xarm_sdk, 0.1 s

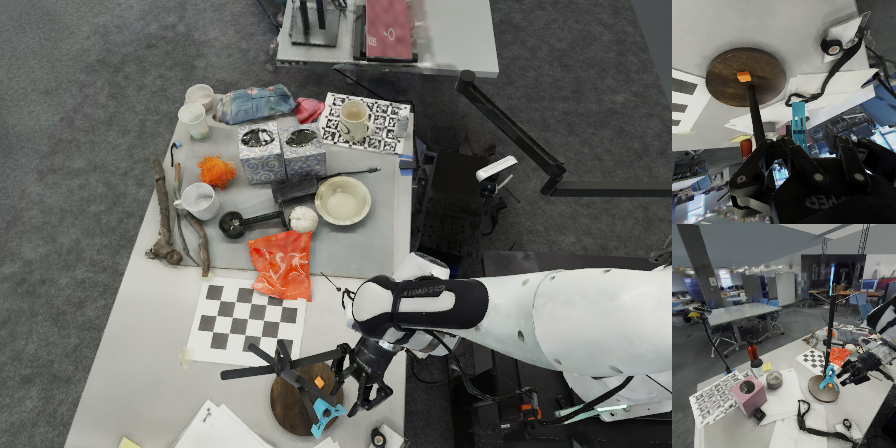R 552 83 160, 41 64 -65, -67 70 26, 50. Camera 571 160 1085, 1 -46 -89, -100 -4 1
arm.set_servo_cartesian([552.2, 83.4, 160.2, 158.0, 45.6, -152.5])
arm.set_gripper_position(487)

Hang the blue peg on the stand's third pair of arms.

arm.set_servo_cartesian([567.4, 94.2, 139.0, 159.7, 46.5, -151.0])
arm.set_gripper_position(483)
